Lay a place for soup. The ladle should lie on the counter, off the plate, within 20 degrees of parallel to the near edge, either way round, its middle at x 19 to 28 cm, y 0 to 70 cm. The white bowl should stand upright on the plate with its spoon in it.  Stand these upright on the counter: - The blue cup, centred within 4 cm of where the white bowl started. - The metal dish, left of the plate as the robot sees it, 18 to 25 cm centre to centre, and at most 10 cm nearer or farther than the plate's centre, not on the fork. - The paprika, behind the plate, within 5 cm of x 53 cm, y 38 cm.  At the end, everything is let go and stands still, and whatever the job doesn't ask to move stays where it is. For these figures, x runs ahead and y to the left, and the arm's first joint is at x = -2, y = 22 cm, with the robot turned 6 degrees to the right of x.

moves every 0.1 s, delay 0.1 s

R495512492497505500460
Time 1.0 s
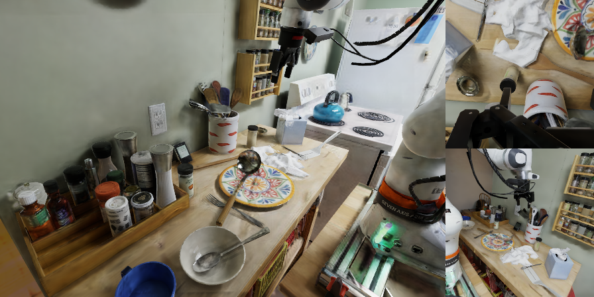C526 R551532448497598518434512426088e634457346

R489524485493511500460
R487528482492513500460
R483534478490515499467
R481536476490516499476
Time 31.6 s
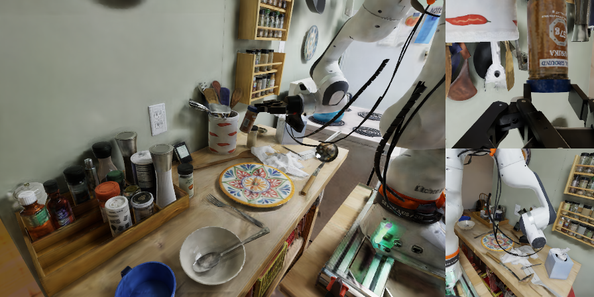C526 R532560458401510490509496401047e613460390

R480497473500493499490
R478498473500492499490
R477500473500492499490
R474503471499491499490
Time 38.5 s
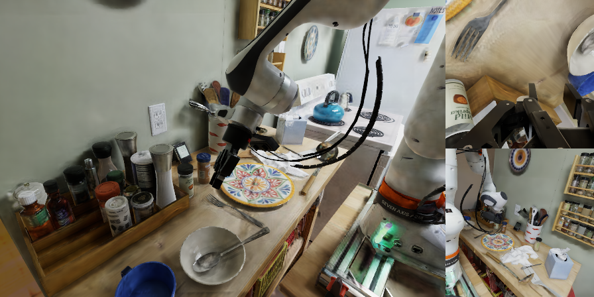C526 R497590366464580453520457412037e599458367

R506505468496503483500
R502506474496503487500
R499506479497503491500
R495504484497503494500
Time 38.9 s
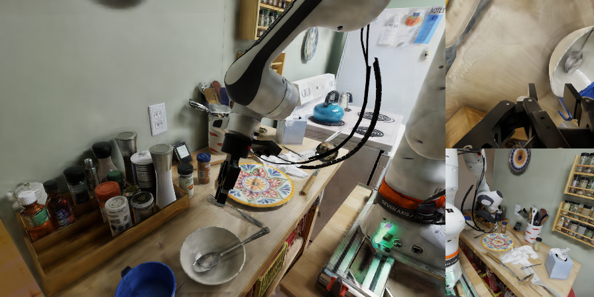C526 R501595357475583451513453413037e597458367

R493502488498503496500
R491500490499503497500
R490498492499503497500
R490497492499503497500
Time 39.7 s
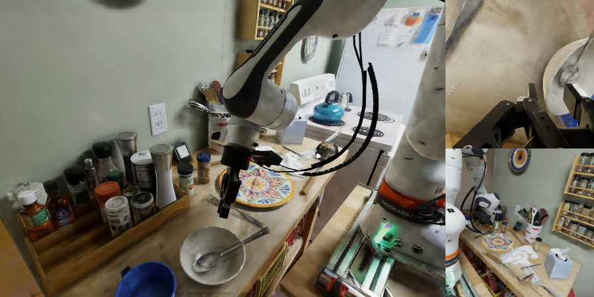C526 R503600352480584449511451414037e593459369

R488491498
R488490499500503499500
R489490500500503500500
R491491499
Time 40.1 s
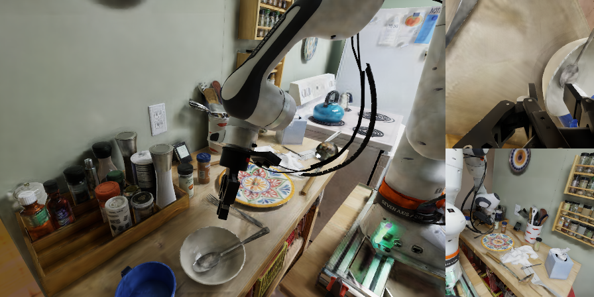C526 R501599352480584449510450414037e593460369

R495494499
R498497500
hold
R502499501
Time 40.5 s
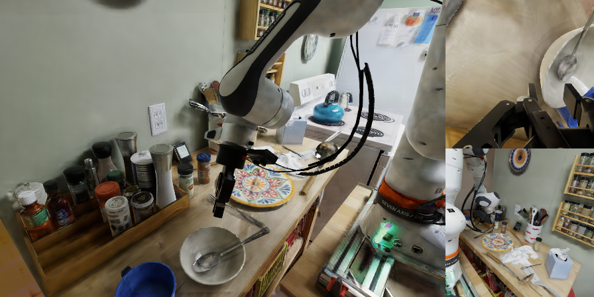C526 R499598351479584449509450414037e593460369

R502499501
R502499501
R502499501
R502499501
R502499501
R502500500
R502500500
R503501500
R503501500
hold
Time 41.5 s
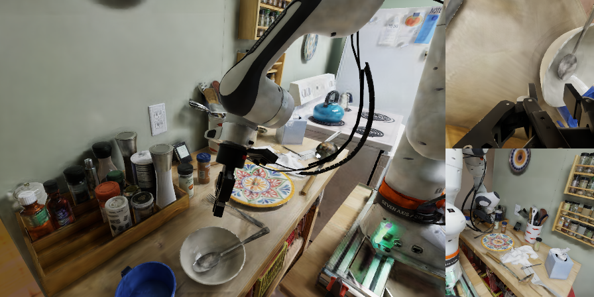C526 R499598351479584450509450414037e593460369

hold
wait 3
R496508494
R493514490
R490520486
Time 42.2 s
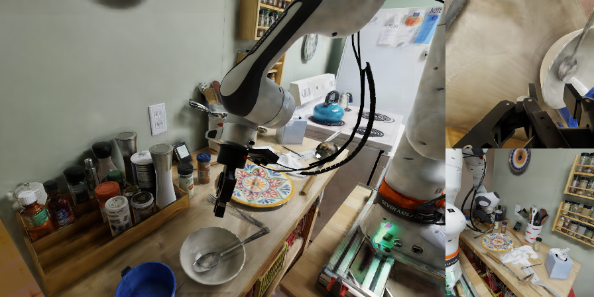C526 R500598351479584450509451413037e593460369

R490519487
R489519488
R487517490
R486516491
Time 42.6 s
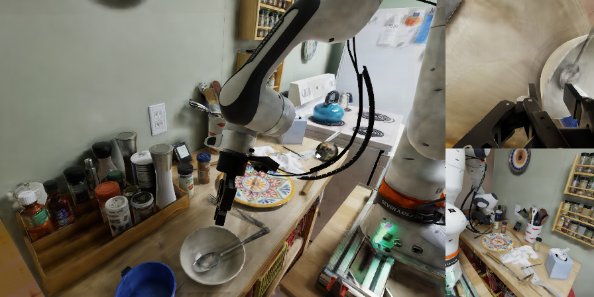C526 R500602348480585451509452413037e590461370

R485515490
R486512492
R487512492
R487512492
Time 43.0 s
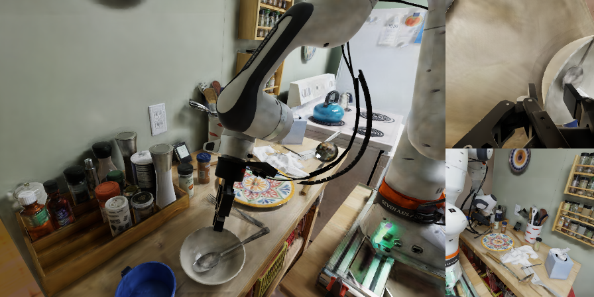C526 R499605347481585451508451413037e587462372

R487511492
R488509493
R488508495
R489505497498500502465
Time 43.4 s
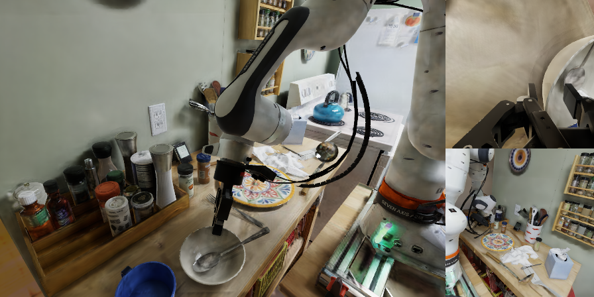C526 R499607346481585451508451413037e585463373

R490504498498500502465
R490503498498500502466
R491504498498500502476
R491504498498500502485
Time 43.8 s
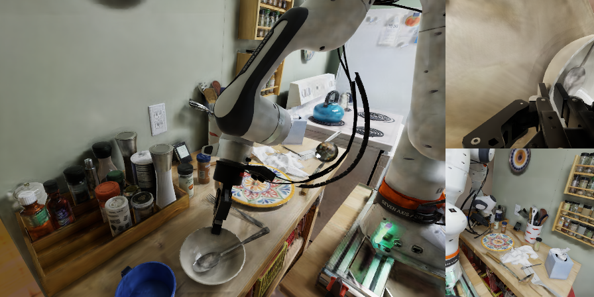C526 R498606346480585451508451413011e585463373

R492504498499500502491
R492504498499500502492
R493505498499500501492
R495505499
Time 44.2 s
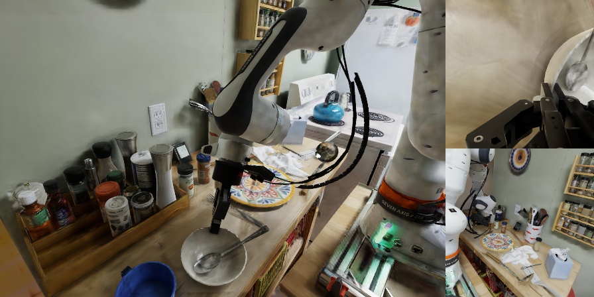C526 R497606345480584450508451413007e585464373

R496504499
R498504500
R499503500
R499503500
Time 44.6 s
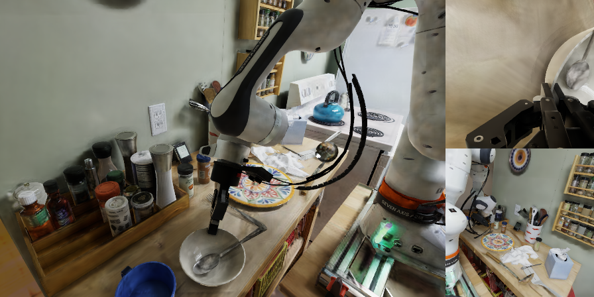C526 R496607345479584449508450414007e584464374

R500503500
R500503500
R500503500
R500503500
R500503500
R500503500
R500503500
R500503500
R500503500
R500503500
R500503500
R500503500
R500491500
R500478500
R507476513498501499493
R514474526496503498493
R516476528496503498493
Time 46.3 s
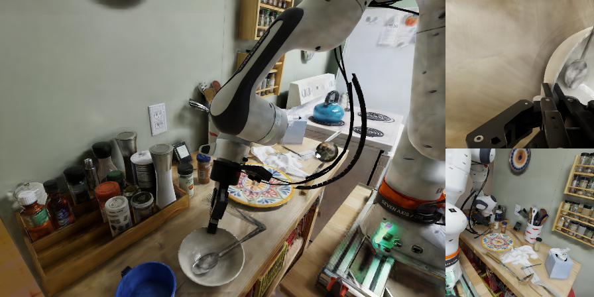C526 R496605346479583449508449414007e585464374

R523480537497505498493
R529482538497506498493
R533483540497506498493
R529483530498505499493
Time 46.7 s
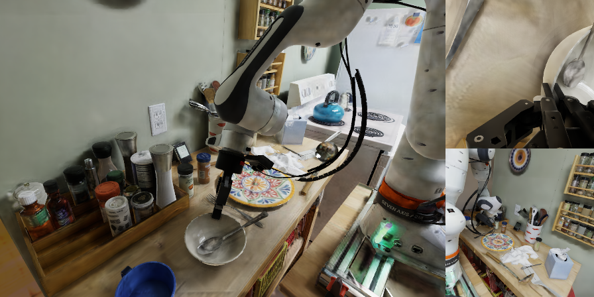C526 R500604358477582448502447415007e589462375

R528482530498506500493
R529481531498507500493
R532480535498508500493
R527481528498507500493
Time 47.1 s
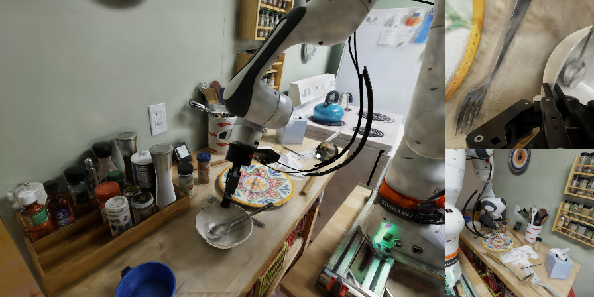C526 R505604367474582449497446416007e592461375

R528481530498507500493
R529481530498507500493
R531480534497508500493
R526481527497506501493
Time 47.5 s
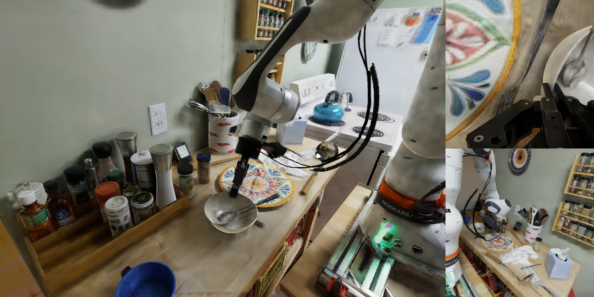C526 R512603379470582451489446417007e596459374

R527481528498506501493
R528481530498507501493
R531481533498508500493
R527481525497506500493
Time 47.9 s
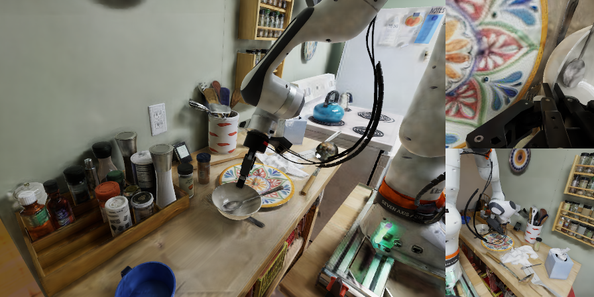C526 R517602390466581453483445418007e599459375

R528482527498506500493
R529482528498506500493
R532482533498507500493
R527482525498505500493
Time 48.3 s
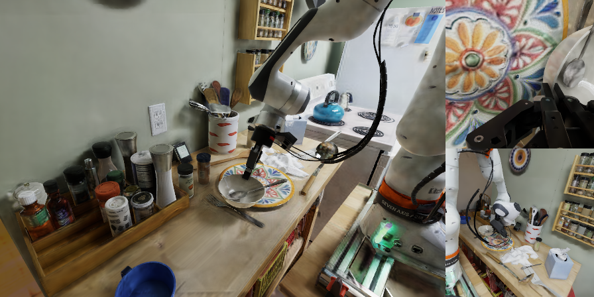C526 R523601401462581456476445420007e601458376

R528483526499505500493
R528483527501504500493
R530483531501504500493
R525483524501503500493
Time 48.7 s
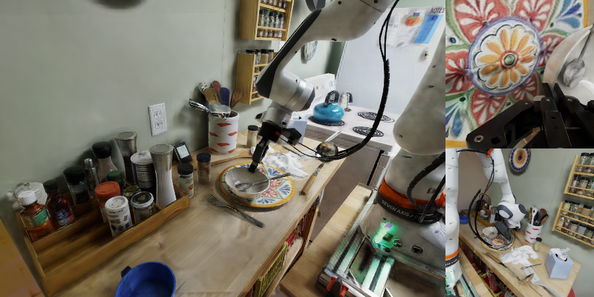C526 R528601410460582459472446420007e603458377

R524484525502505500493
R522485523502506500493
R521485523503506500493
R519486520503505500493
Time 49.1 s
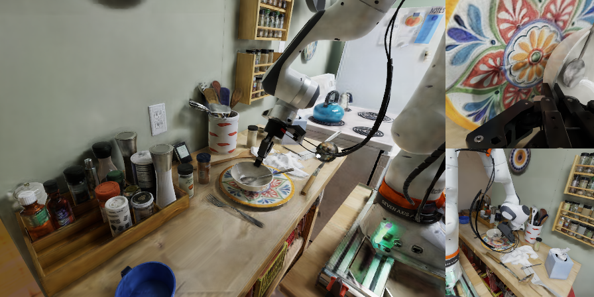C526 R534601420457583464467449421007e605458378

R516492514502503500493
R513496509
R511499505
R509501503
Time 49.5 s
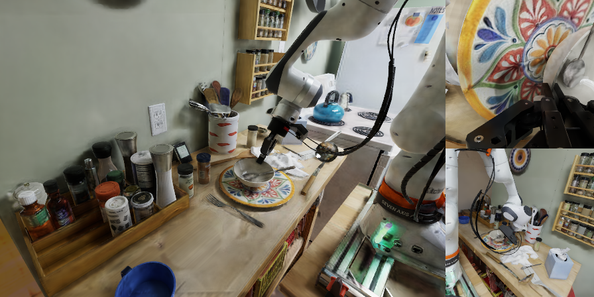C526 R537601424456584467465450421007e605458379

R508500502
R506500502
R504500502
R504501501
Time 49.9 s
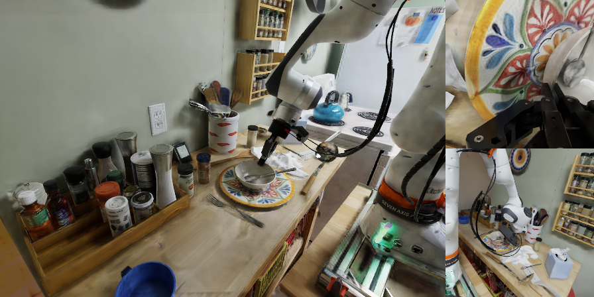C526 R538603424457584467465451421007e605458381

R504504501
R504504501
R504503501
R503503501
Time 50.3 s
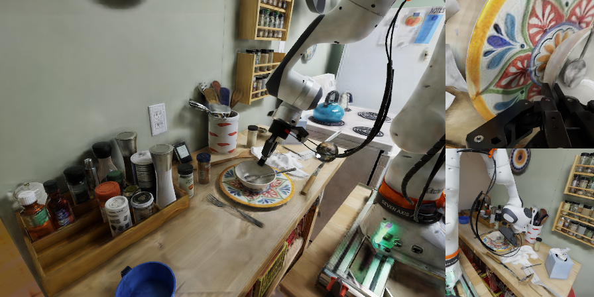C526 R538604424456584467465450421007e604459381

R503502500
R503502500
R503502500
R503501500
R503501500
R503501500
R503501499
R503500499
R502500499
R502500499
R502499499
R502499499
R502499499
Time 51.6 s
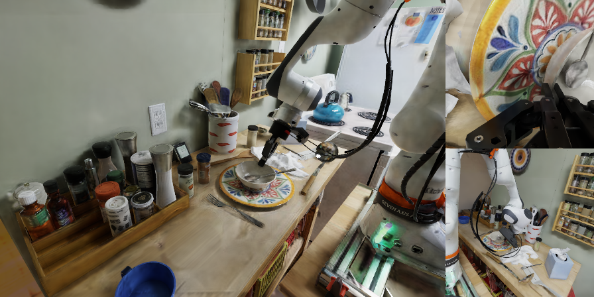C526 R539604425456583467464450421007e604459382

R502499499
R501499499
R501499499
hold
R501499498
R501499499500500499522
R501498499500500499522
R507486504500500499521
R510473510500501500512
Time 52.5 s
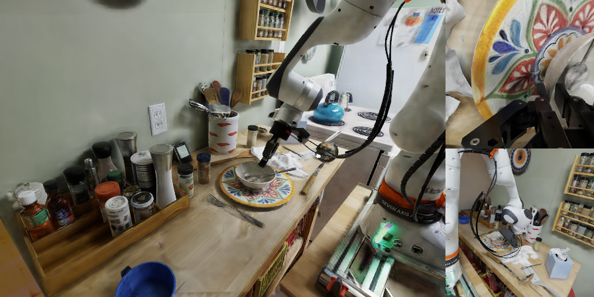C526 R540605425458584466465450420025e605458381

R504464516499505500500
R497459519498509499500
R483465518495517498500
R472472517493522496500
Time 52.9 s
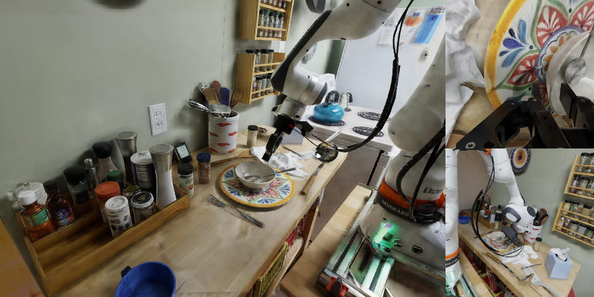C526 R542598430457585468461451422029e607457378

R463479518492526496500
R456483519491528495500
R453485523492530495506
R452487526492530495506
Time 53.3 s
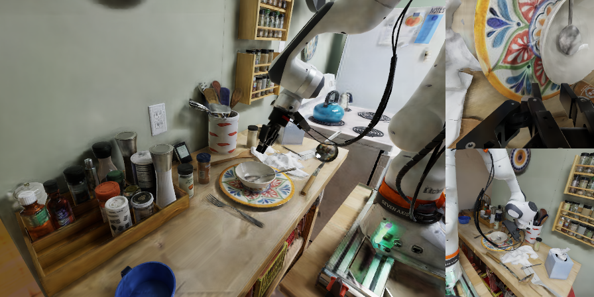C526 R535593434455585473441449437030e607457377

R459489532492531495500
R466491537491531496500
R477492542493531496500
R485493545494531495500
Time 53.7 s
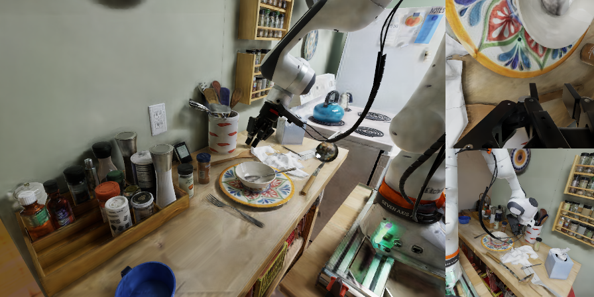C526 R528590443454586481424450459035e606458379

R494493546497531494500
R500492546498531494500
R505492547500531494500
R509492547500531494500
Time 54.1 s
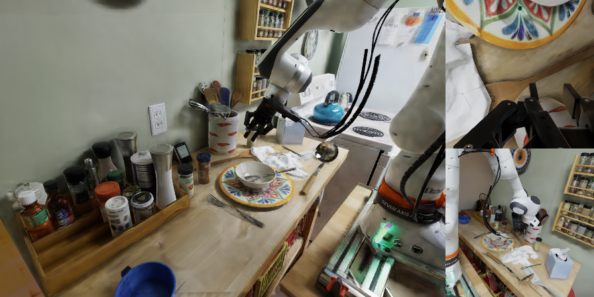C526 R529589454455589492413455480035e605458381

R512492548501530495500
R514492548501528495500
R510494539500523497500
R511494539500522497500
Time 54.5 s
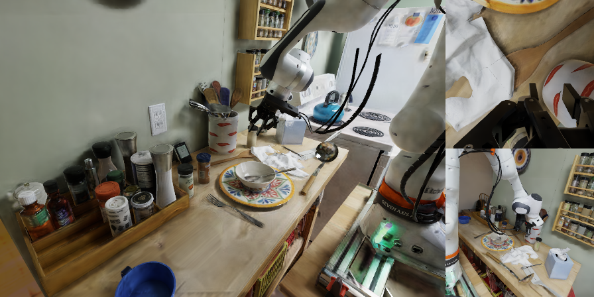C526 R536587468462592506408462505035e605459382

R513495541500523497500
R512495539501521497500
R513495541501522497500
R515496543501524497500
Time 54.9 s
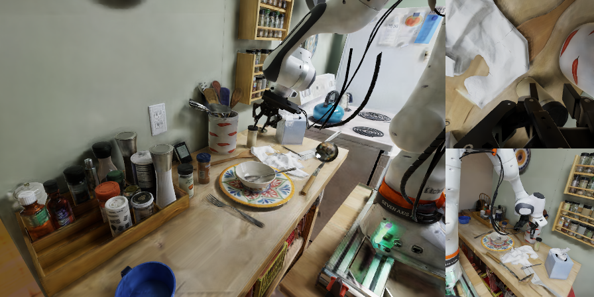C526 R542586477468594513408465519035e605459384

R510497537501521498500
R511498539501523497500
R512498542502526496500
R512499545502529496500
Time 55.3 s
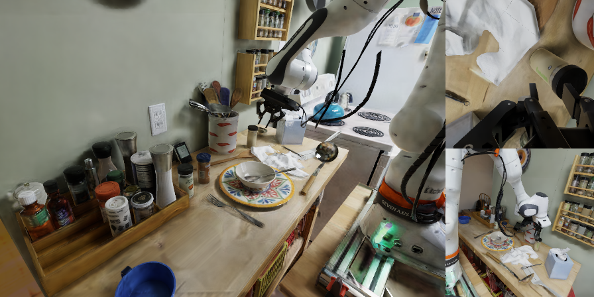C526 R549586487476595521412470536035e605460387

R511501545503530496500
R509504547503525497500
R508507549504521497500
R507509552505517498500
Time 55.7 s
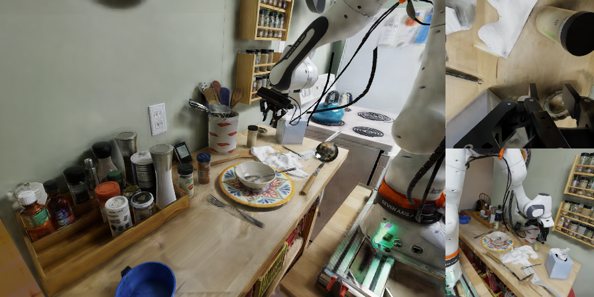C526 R557586499489595528422474557035e603463392

R503517552507516497500
R499524550508516497500
R494528546508516496500
R490524538507513497500
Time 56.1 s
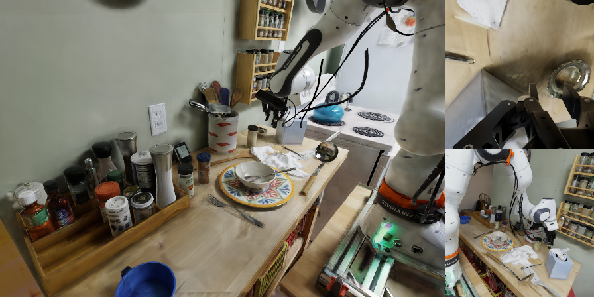C526 R562591510497594534429474565035e599467399

R488521533506510498500
R488517529505508499500
R489514526504507500500
R490512523504506500500
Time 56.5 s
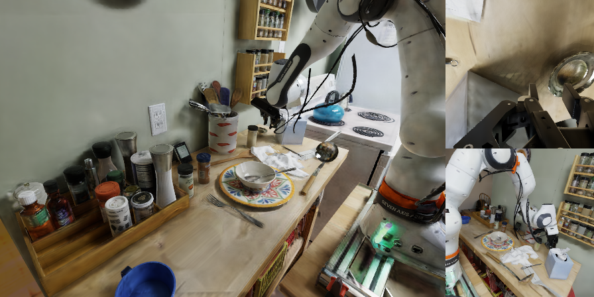C526 R562599517503593538433474570035e592473405

R489509520504505500500
R489507518504504501500
R489506516504504501500
R489505515503504501500
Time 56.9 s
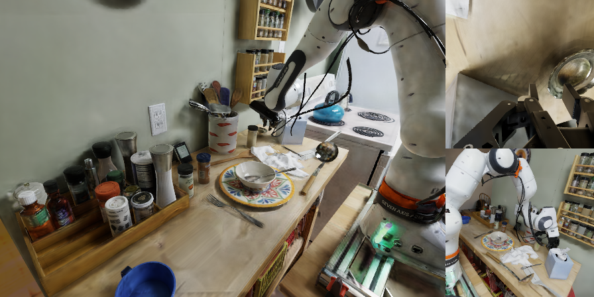C526 R562602520504592539435473571035e590476408

R490505515503504501500
R489504514503504501500
R489502512503504501500
R489500511503503501500
